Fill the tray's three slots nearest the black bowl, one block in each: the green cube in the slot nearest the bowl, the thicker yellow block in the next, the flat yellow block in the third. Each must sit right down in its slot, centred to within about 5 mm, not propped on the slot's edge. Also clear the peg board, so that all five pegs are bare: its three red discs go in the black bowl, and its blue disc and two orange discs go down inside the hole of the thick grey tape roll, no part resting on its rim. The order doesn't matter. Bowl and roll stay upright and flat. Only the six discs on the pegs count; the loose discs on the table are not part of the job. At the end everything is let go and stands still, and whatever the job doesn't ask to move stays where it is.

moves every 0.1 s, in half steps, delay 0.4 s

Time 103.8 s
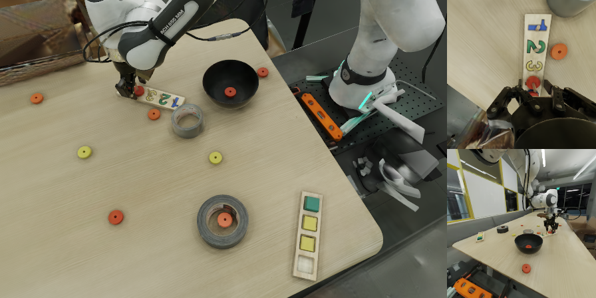C563 R432697402499600501468501405059e540577399

hold
hold
hold
hold
R501500502500500500460
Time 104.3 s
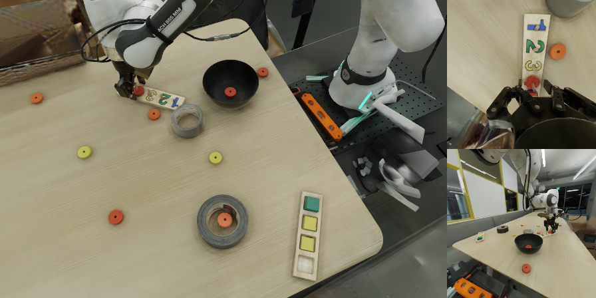C563 R432697401500600500469500405059e539577400

R501500502500500500460
R501500502500500500460
R501500502500500500460
R501500502500500500464
R501500502500500500465
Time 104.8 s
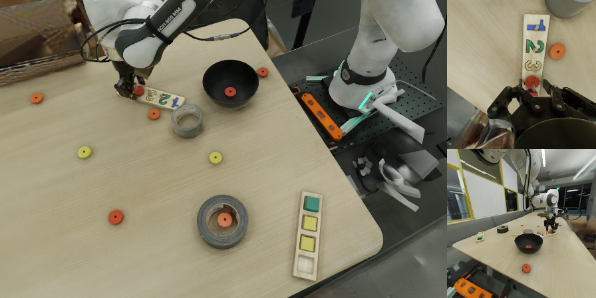C563 R432697401500600500469500405051e539577400

R501500502500500500465
hold
hold
hold
hold
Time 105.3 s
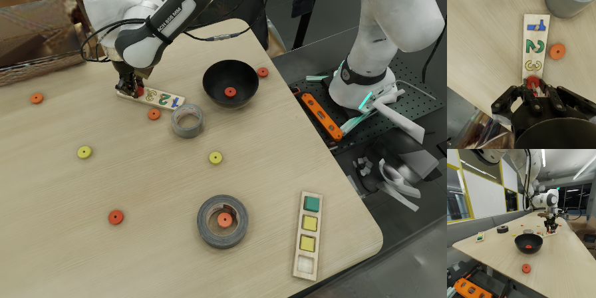C563 R431697401500600500469500405036e539577400

R510492502
R517482501
R517462501
R518442500
R517418498
R517402498
R536404498
R555412500
R582434500
R605454502
R620468501
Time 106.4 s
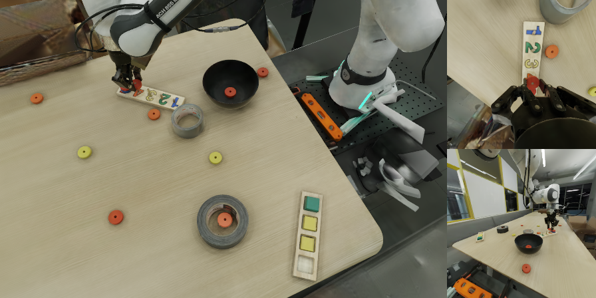C563 R432687402500600498468499405036e542573401

R625476503
R625482503505500503490
R625484503507500505490
R623486502505502506490
R623486499505502506490
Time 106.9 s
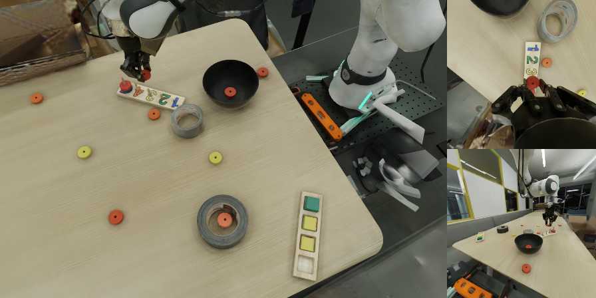C563 R443677401502600497469498405036e552563402

R622488500504502507490
R622488500504502507490
R620490501504502507490
R619492500504502507490
R618496498504502507490
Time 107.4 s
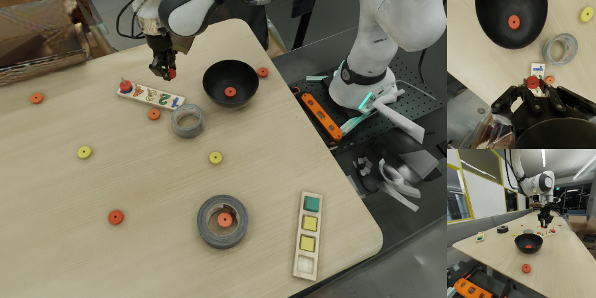C563 R462677401503600498470499405036e566554405

R615502498504502507490
R611510497504502507490
R608518496502502509490
R600532496502502509490
R588538495501502507490
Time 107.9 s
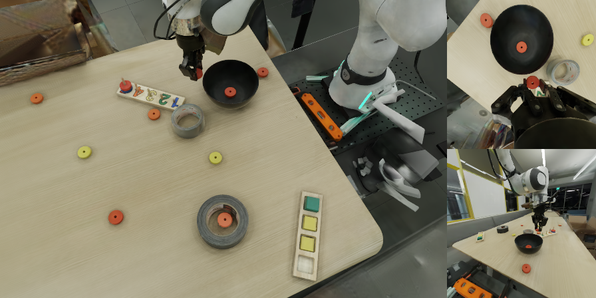C563 R481677402503600499470500405036e580548409

R565530496501502507490
R544532496502502509490
R529530496502500509490
R520532496504500507490
R516530497502500506490
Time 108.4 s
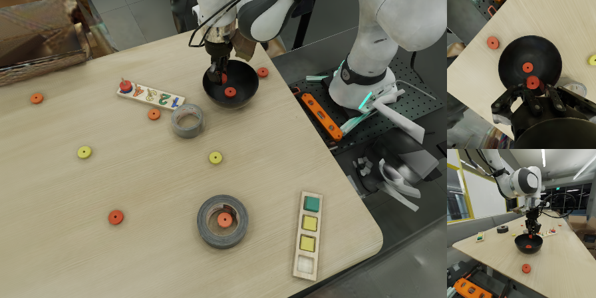C563 R497683402503600499469500405036e589546412

R510528496502500506490
R505526496502500506490
R502524496502500506490
R500524494
R499522493
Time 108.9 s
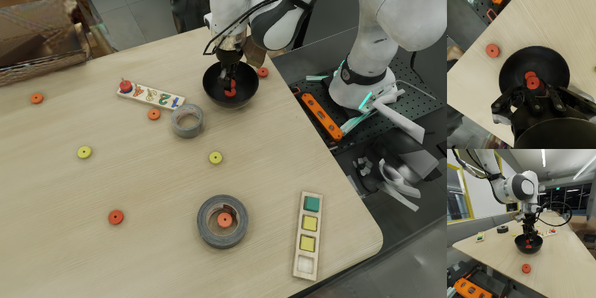C563 R504689402503600499469499405036e589546412

R499520493
R498514491
R498510491
R498504491
R498502491
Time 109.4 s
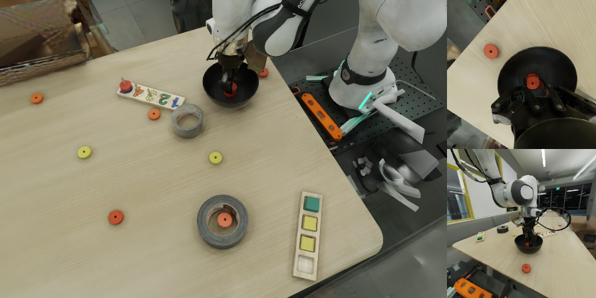C563 R504694402502600499469500405036e586546411

R498500491
R498500491
R501500492
R502500496
hold
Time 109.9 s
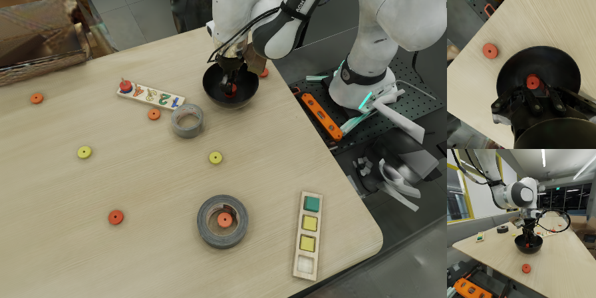C563 R504695402502600500469500405036e585547410

hold
hold
hold
hold
R502498499500500500514
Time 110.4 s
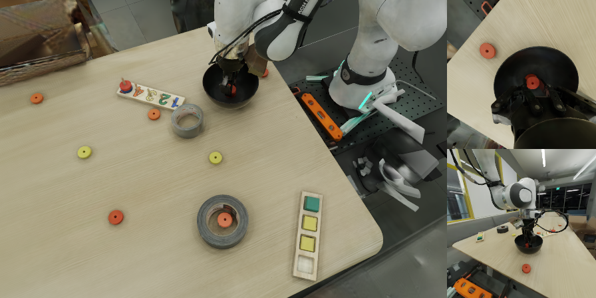C563 R504695401500600500469500405036e585547410

R502498499500500500512
R502498499500500500512
R500498500500500500505
hold
hold
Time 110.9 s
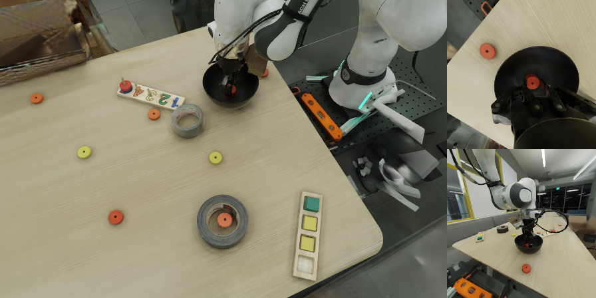C563 R504695401500600500469500405039e585547410

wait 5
R501480502
R501460502
R494434502502500499511
R486416502502500499511
R464412505502500499508
R443418507
R424436510
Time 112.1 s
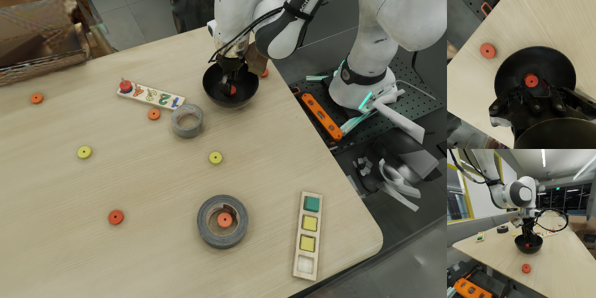C563 R504694401500600499469499405048e586546411

R413454512
R404472512
R397488510503498495500
R392500506502496493500
R388508505499496493500
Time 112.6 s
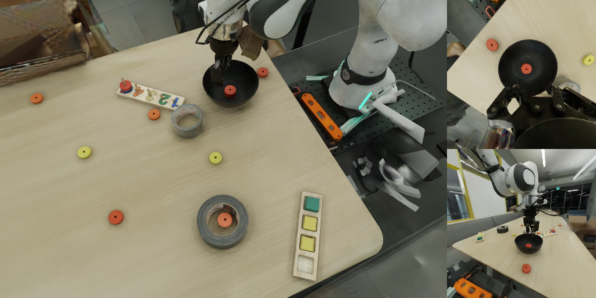C563 R497678401498600499468498405058e594545414

R386514503499496493500
R385516505499496493500
R384518503499494493500
R385518502499494493500
R384520503499494493500
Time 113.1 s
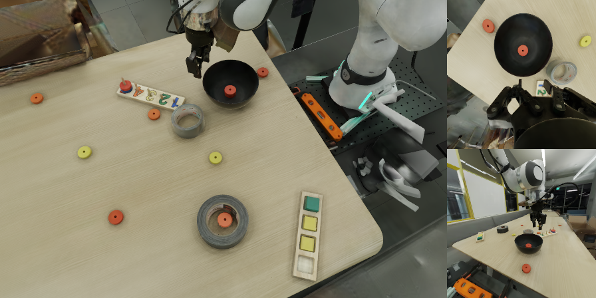C563 R482673402497600500467499406058e586546411

R385520502499494493500
R384522500498494494500
R382524499498494494500
R384526497498494494500
R383528496498494494500
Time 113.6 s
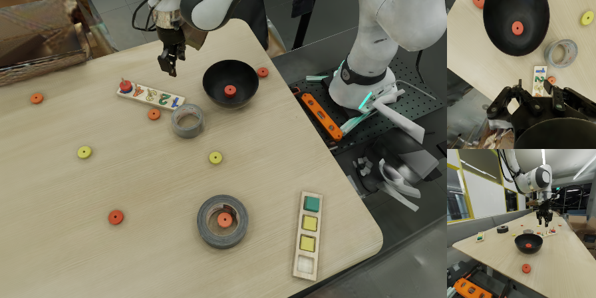C563 R464672404498600501466500406058e572551406

R384532495496494493500
R383534493495494494500
R383540493495494494500
R382546492495494494500
R391560491495494494500
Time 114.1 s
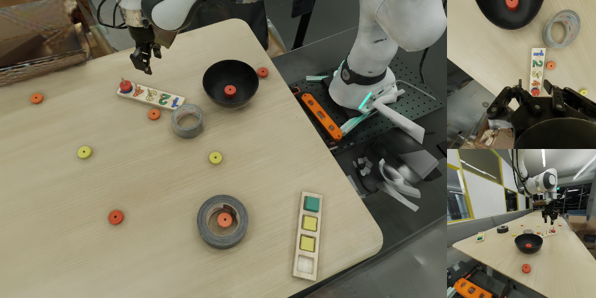C563 R447672405498600502466501406058e559558403

R402572487493494495500
R427568486493494495500
R451574487493494495500
R470574487493494495500
R480570486493492495500
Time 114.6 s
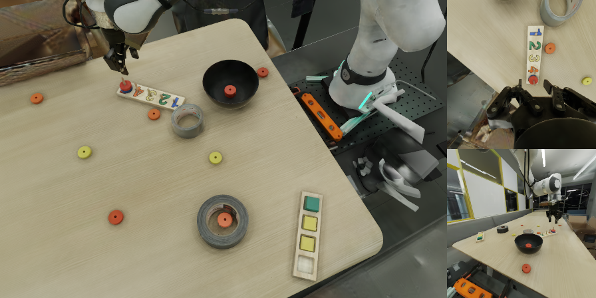C563 R430674406498600503466502406058e546569402

R484566485492492497500
R484554485493494498500
R483550486492494499500
R483546486492494499500
R483548486492494499500
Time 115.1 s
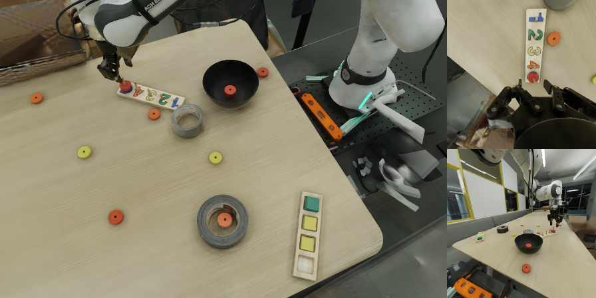C563 R424683407500600503466503406058e539578401

R483548486493494501500
R483550486493494501500
R483550486493494501500
R485544486492494499500
R485538486492494499500
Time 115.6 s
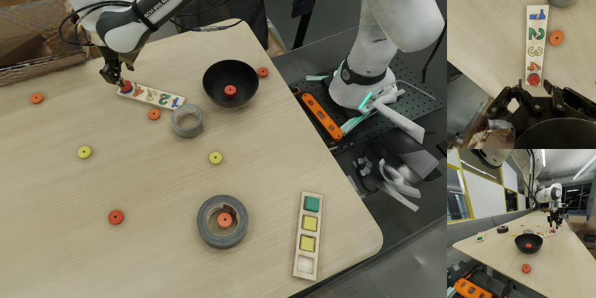C563 R424687406501600503466503406058e537580401

R485534486492494499500
R485530486492494499500
R485530486492494499500
R486528491493496501500
R490520495
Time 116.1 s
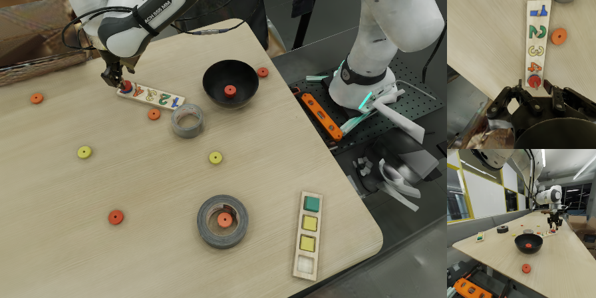C563 R424690406501600504466504406058e536581401

R493510498
R497500497
R500494497
R503494497
R504496499
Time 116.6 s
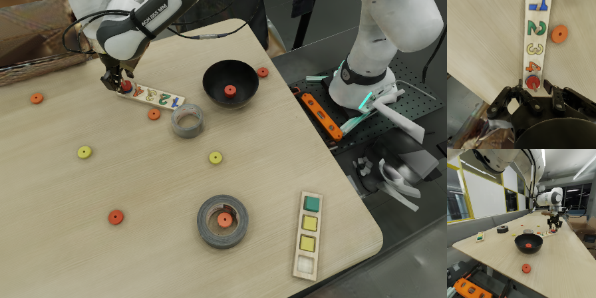C563 R422694405500600500468500405058e535584401

R506498500
R506498500
R506498500
R506498500
R506498500
R506498500
R506498500502500499460
R506498500502500499460
R506498500502500499460
R506498500502500499460
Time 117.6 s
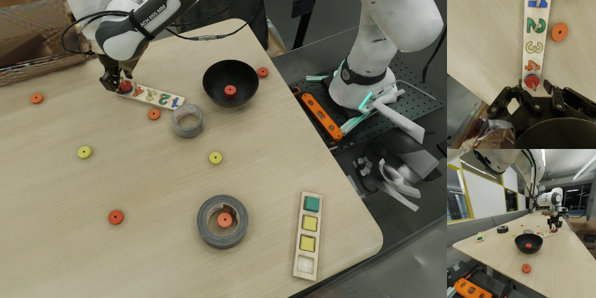C563 R421694405500600500469499405058e534585402

R506498500502500499464
R506498500502500499464
R506498500502500499464
R506498500
R504498502
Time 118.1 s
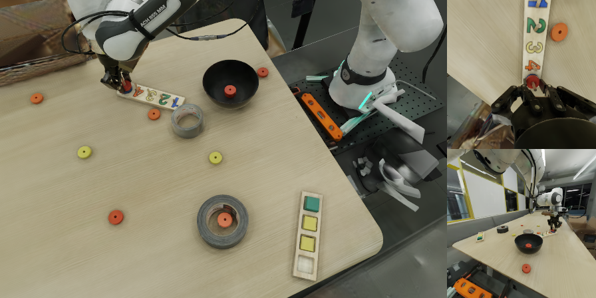C563 R421694405500600500469499405036e534584402

R503500503
hold
R510492502
R518482503
R515462503
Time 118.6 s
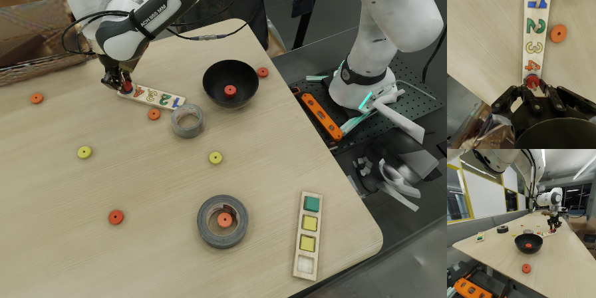C563 R422694404500600500469500405036e534584401

R511444501
R507426502
R504414502
R525422502
R544436502
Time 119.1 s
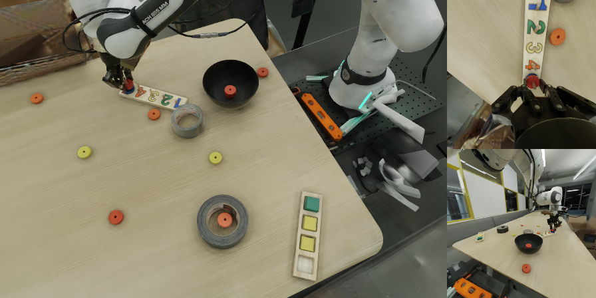C563 R424691405501600500469500405036e536582401

R571458499
R591474498
R600484496
R601490497
R602492496
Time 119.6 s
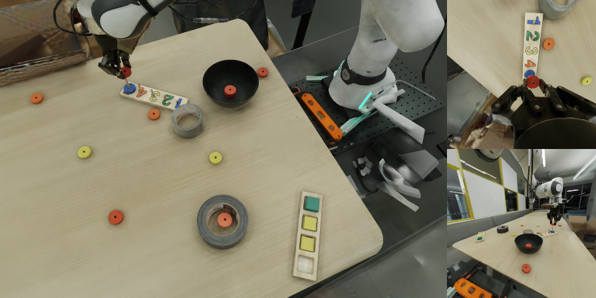C563 R427677404501600499469499405036e542574402

R602492499501502507490
R601492497501502507490
R599492499501502507490
R598492497501502507490
R595490497501502507490
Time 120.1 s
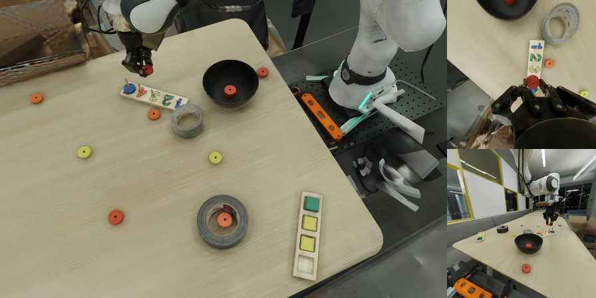C563 R445675404503600499469500405036e554562402

R594490498501502507490
R592488497502500509490
R591490498502500509490
R590490496502502509490
R587494496501502510490
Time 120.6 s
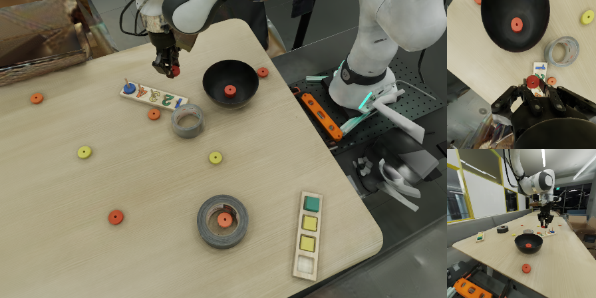C563 R464676403504600499469500405036e568553405

R585496498501502510490
R582504497501502510490
R580508497501502510490
R574520497501502510490
R563526496501502510490
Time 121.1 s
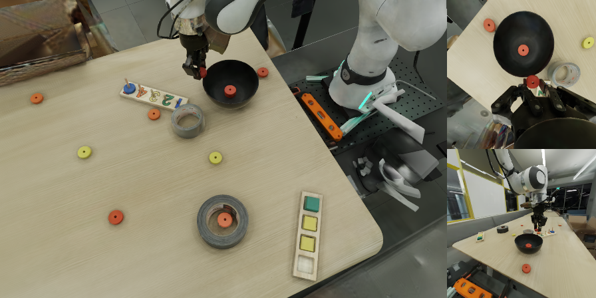C563 R484677402504600500469501405036e582547409

R537520497501502510490
R516524497501502510490
R499524498501502510490
R492524499502502509490
R486524499502502509490
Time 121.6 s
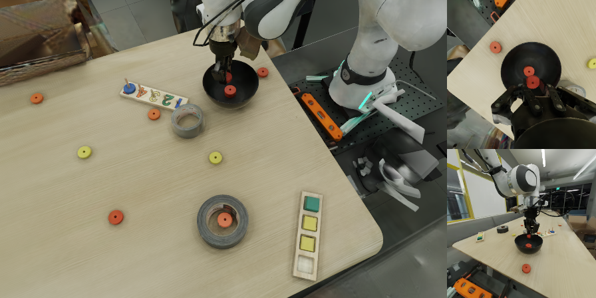C563 R502682402504600500469501405036e593545413

R482522500501502507490
R474520501501502507490
R469518501502502506490
R466518500502502506490
R466518500501502507490
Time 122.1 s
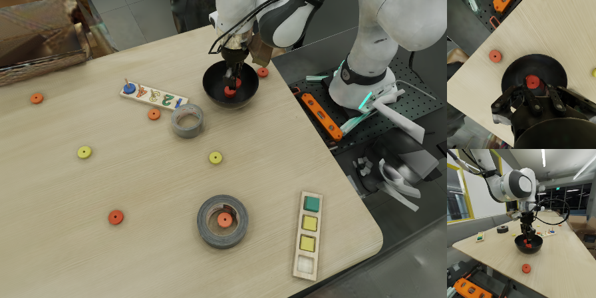C563 R508688401503600499469500405036e594545414

R465518499501502507490
R466514498501502507490
R466508498500502506490
R466502498500502506490
R466498498500502506490
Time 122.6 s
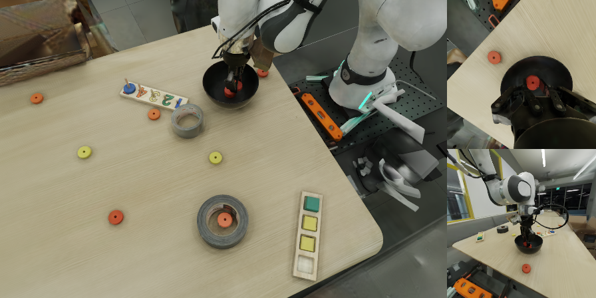C563 R508691402503600500469501405036e591545413

R465496496500502506490
R465496496500502506490
R469498498
R475500498
R483502499
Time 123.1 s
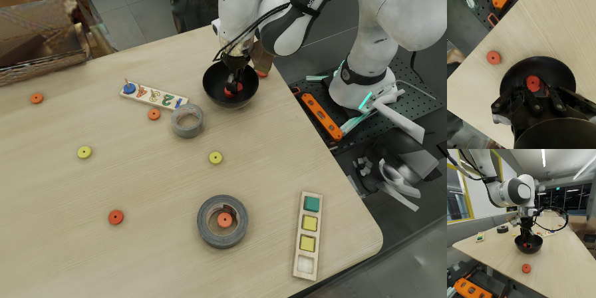C563 R508693402503600500469501405036e589546412

R492502499
hold
hold
R503498503
R503498503
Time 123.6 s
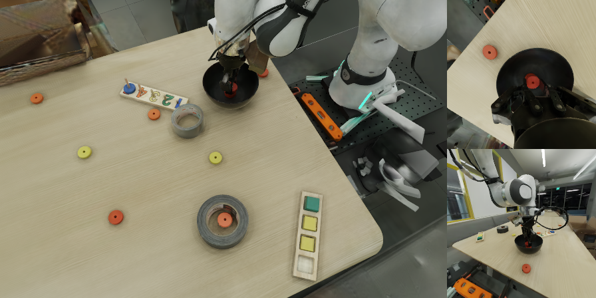C563 R504693401500600500468500405036e588546411

R503498503
R503498503
R503498503
R503498503
R503498500
R503498500
R503498500
R503498500
R503498500500500500514
R503498500500498500512
R503498500500498500512
R503498500500500500505
R503498500
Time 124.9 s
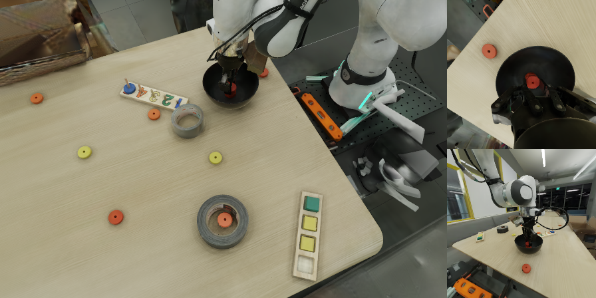C563 R504693401501600500468500405036e587546411

R503498500
R504500499
R503500500
hold
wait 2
R501480502
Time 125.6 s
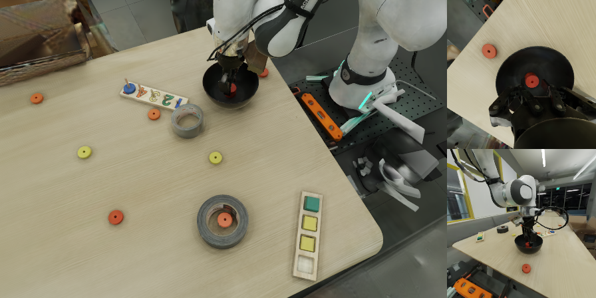C563 R504693401500600500468500405048e588546411

R501460502
R489434502500500500511
R476416503501500502511
R449418505501500502508
R429428506
R409450508
R399468508
R390486508
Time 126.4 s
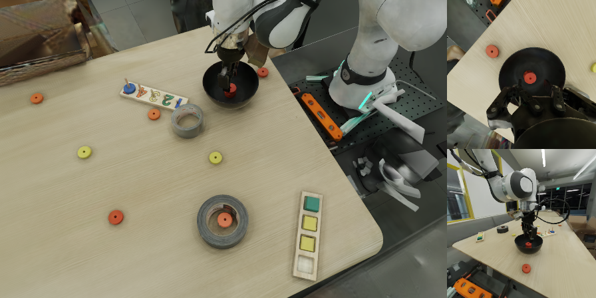C563 R503685401500600499468499405059e593545413

R385500507503498495500
R381510506502500493500
R379516507502500493500
R378518505502500493500
R378520505503500495500
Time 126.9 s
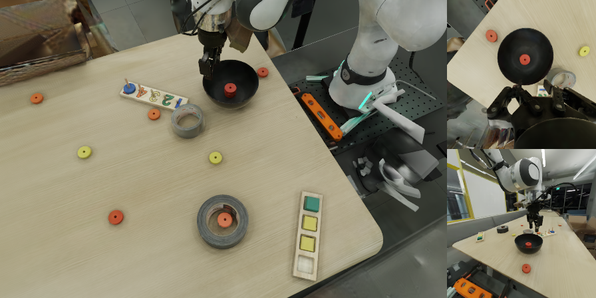C563 R489674402497600499468498405058e592545413

R376520504
R375520502
R375520502
R375522502
R375524502
